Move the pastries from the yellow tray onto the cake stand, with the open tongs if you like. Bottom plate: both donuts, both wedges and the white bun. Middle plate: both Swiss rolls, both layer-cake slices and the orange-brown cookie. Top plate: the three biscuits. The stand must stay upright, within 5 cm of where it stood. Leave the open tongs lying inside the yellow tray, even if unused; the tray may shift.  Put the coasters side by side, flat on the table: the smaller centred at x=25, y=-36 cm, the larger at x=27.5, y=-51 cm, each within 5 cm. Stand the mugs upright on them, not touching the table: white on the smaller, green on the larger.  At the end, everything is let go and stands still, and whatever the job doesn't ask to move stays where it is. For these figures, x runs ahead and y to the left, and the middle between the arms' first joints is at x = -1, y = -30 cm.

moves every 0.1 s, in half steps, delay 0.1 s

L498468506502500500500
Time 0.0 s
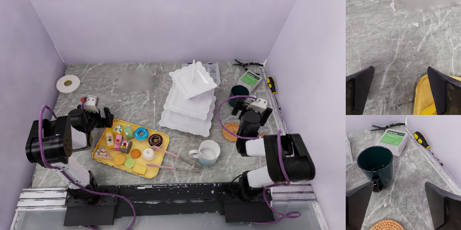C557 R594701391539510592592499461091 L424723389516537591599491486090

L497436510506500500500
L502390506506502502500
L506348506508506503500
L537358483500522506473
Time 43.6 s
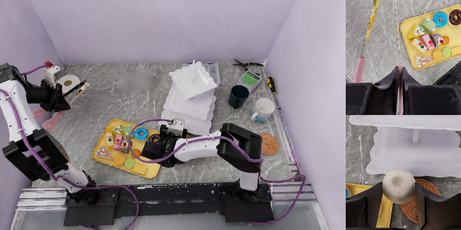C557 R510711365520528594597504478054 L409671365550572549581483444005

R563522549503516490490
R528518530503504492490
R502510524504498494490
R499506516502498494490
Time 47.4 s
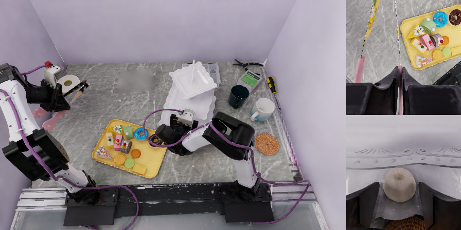C557 R522724383531526592595499468070 L409671365550572549581483444005

R462424469509500515500
R460426447507498511500
R463428425506498504500
R472428416506498502500
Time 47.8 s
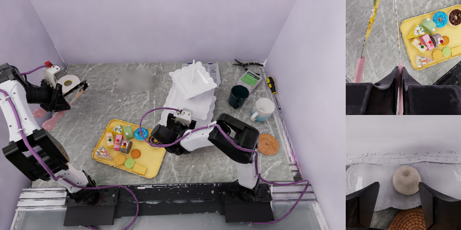C557 R517718379528527592595504470070 L409671365550572549581483444005

R466436411500482498508
R462442409496464494508
R449444424494448496511
R434450441492438497506
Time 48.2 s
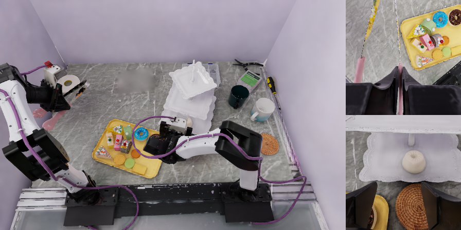C557 R511712366518529594598504480078 L409671365550572549581483444005

R415458458488424499506
R398460465488410499500
R392460464494400500500
R388458466502394504500
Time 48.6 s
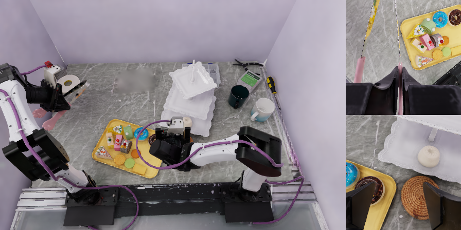C557 R504709360489536593599500512084 L409671365550572549581483444005

R401480479508408507500
R413502488510424507500
R428512495509448509500
R440522498509466509500
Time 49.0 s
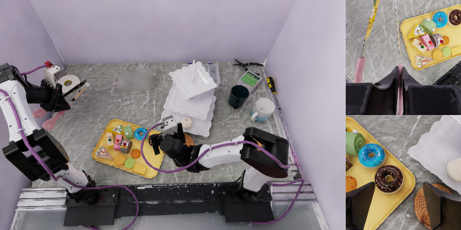C557 R494712357456539581588500548084 L409671365550572549581483444005

R456506499507478511500
R468486500507486513500
R474470498507490515500
R476468498507492515500
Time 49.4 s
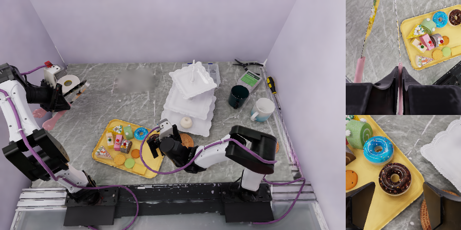C557 R490717357449539577583498556084 L409671365550572549581483444005

R480474499505494510500
R484476499505494510500
R486480499503496508500
R490484499502496506500
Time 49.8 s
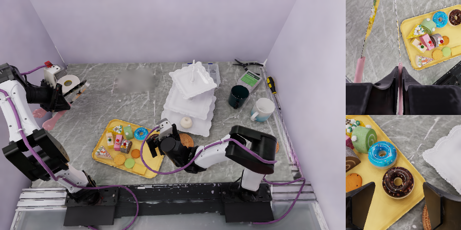C557 R488715357446535576582500558084 L409671365550572549581483444005

R494488500
R498492500
R498492500
R500492500
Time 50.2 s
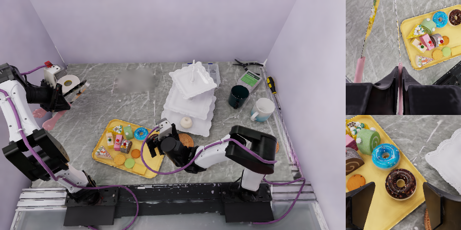C557 R488715356445535576581501559084 L409671365550572549581483444005

R500492500
R500494500
hold
hold
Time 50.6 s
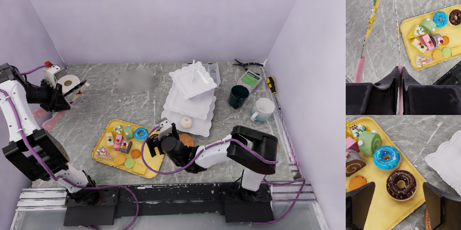C557 R488713356444534576581502559084 L409671365550572549581483444005

R502504502
R502504502
R502504500
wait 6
R496522506
R491542513500500498500
R489558517
R485562519
R483544513
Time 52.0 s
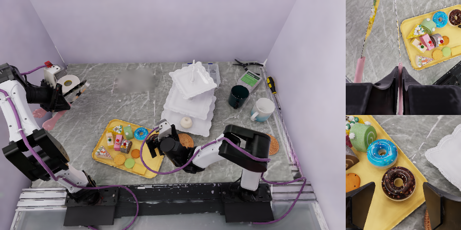C557 R488720358446537576582500558084 L409671365550572549581483444005

R481528511503498508500
R481508507505498508500
R483500507505498508500
R486494505504498506500
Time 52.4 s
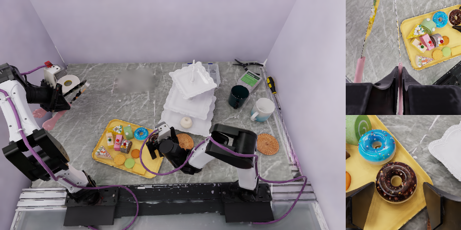C557 R488726359447538576582499558084 L409671365550572549581483444005

R488494505504498506500
R490498503
R490498503
R492498503
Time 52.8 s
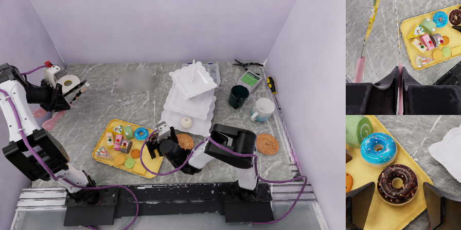C557 R487726359446536576582501558084 L409671365550572549581483444005

R494498502
R496496502
R496496502
hold
